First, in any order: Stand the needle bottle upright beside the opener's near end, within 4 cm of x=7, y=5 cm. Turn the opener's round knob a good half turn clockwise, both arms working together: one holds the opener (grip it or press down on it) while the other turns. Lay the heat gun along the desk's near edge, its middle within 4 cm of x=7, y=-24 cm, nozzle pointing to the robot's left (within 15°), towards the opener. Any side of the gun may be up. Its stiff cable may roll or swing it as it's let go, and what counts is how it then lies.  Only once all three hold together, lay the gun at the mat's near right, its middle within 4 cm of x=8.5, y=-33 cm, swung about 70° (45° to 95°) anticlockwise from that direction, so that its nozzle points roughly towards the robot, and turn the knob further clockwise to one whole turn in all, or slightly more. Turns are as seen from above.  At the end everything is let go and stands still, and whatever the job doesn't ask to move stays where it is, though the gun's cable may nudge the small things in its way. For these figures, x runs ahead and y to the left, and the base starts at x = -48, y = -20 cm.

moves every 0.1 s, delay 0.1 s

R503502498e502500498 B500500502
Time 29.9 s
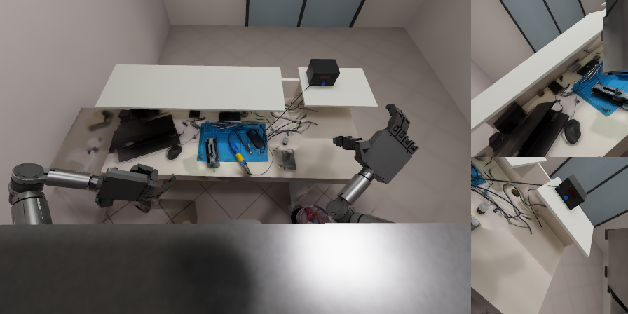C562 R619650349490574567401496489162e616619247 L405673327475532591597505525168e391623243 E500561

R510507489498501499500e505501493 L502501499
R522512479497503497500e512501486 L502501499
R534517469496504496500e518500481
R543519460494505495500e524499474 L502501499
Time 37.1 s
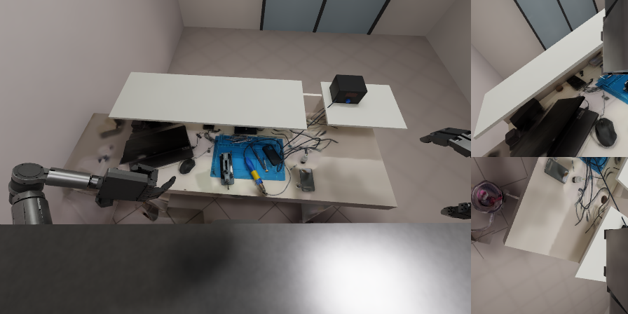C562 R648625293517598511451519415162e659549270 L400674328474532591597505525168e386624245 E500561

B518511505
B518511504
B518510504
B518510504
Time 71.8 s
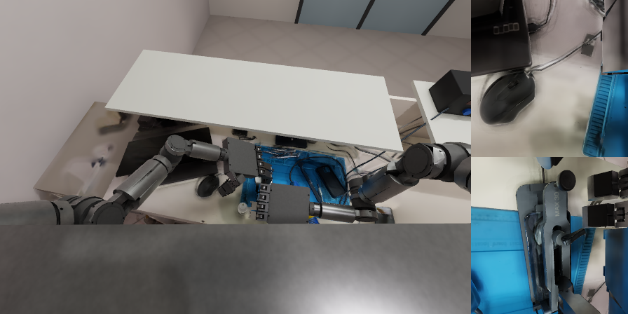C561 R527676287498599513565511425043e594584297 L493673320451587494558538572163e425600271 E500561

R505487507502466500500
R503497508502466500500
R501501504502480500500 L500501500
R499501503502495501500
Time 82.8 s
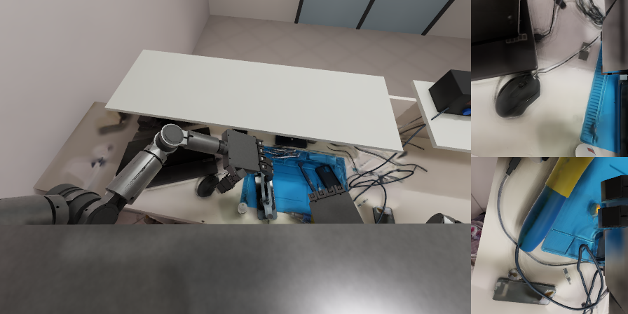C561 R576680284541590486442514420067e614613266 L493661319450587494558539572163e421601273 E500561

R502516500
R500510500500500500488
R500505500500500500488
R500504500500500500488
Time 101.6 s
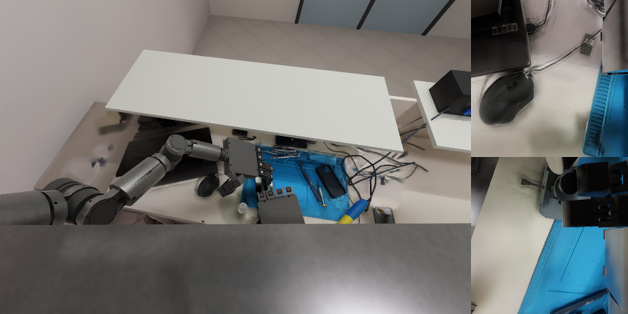C561 R525679289513599505439513422012e579615256 L493673320451587494558538572163e421599275 E500561

R499499497499503500516
R501494499500500500519
R501490497500500500513
R506484495500483500509
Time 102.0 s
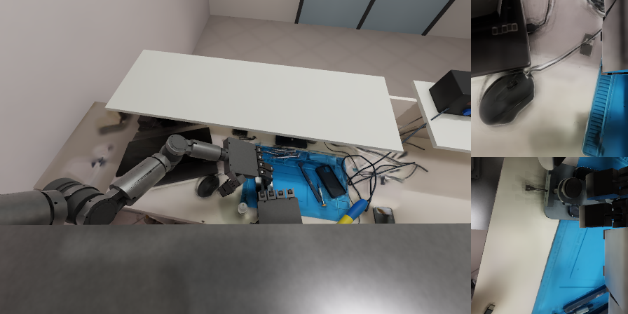C561 R525677288514599503434512425040e578615254 L493673320451587494558538572163e421599275 E500561

R511479493500465500500
R514488498501460499500 L500501500
R511498501501460499500
R508500504501478499500
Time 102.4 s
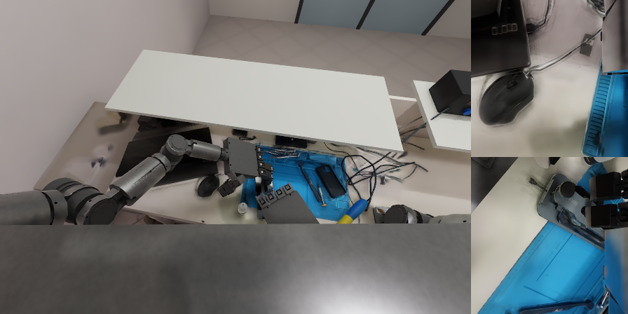C561 R527671285509599510478512403047e593611272 L493673320451587494558538572163e421599275 E500561

R506500504501496498500
hold
L500501500
hold
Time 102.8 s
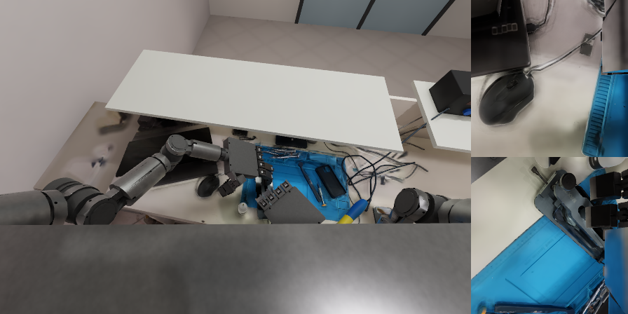C561 R529671286510599512489513401047e599606279 L493673320451587494558538572163e421599275 E500561

hold
R498508502500500500495
R496516504500500500495
R497515504500500500490
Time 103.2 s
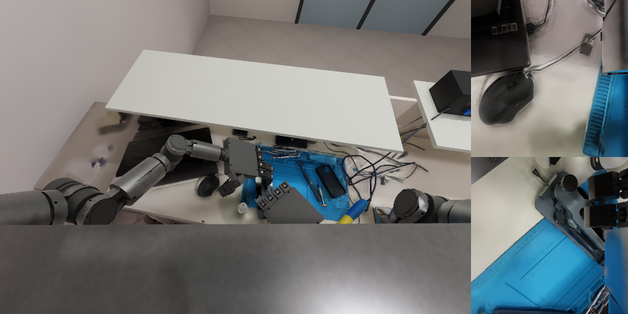C561 R528674286510599511489513401044e598607279 L494673320451587494558538572163e421599275 E500561

R498512503500500500491
R498508502500500500484
R499505501500500500486
R499502501500500500486
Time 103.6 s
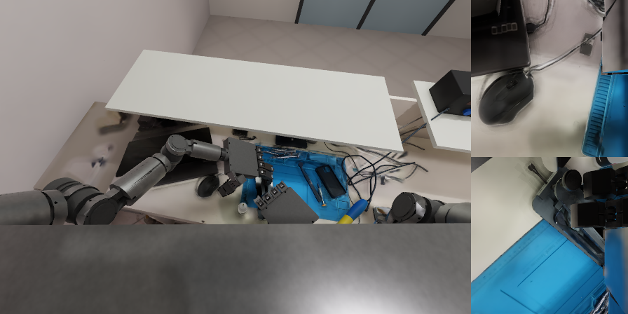C561 R528678288510599512489513401025e597608277 L494673320451587494558538572163e421599275 E500561

R499501501500500500491
R499501500500508500500 L499501500
R499501500500515500500
R497501498500519501500 L500501500
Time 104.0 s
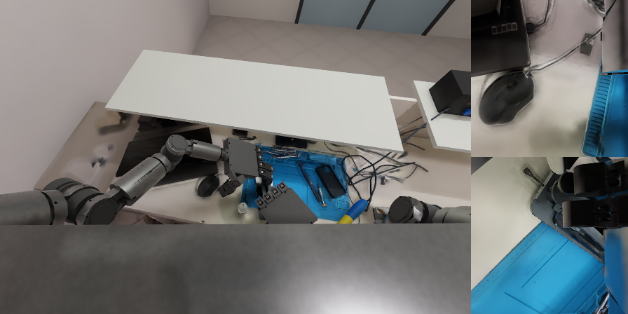C561 R527679288510599511481513403013e595610274 L493673320451587494558538572164e421599275 E500561

R498501497500522501500
R497501496499520500500
R497500497499518500500
R499499498499510500515
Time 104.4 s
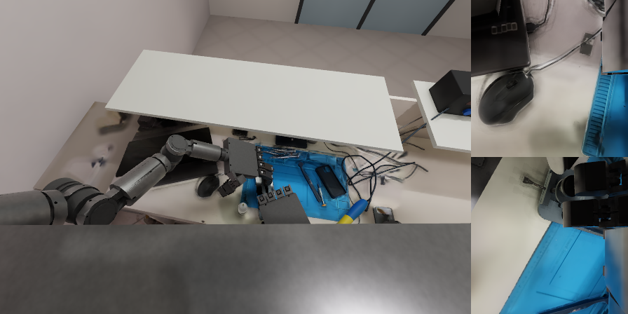C561 R527679288513599507453513412012e586615262 L493673320451587494558538572164e421599275 E500561

R499499497500502500515
R500494498500500500520
R501490498500500500514
R504484497500483500509
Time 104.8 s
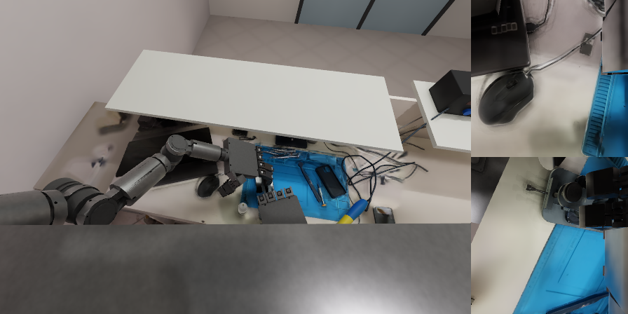C561 R526677287513599506449512415040e585615261 L493673320451587494558538572164e421599275 E500561

R506479496500465500500
R510488501501460499500
R509497503501460499500
R508500505501479499500e512471533
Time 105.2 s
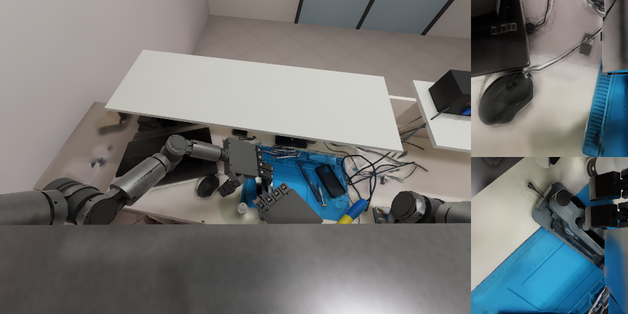C561 R527671284507599511495512401047e597607279 L493673320451587494558538572163e421599275 E500561

R505499505501496499500e499490510 L499501499
L500501499
L500501500
hold
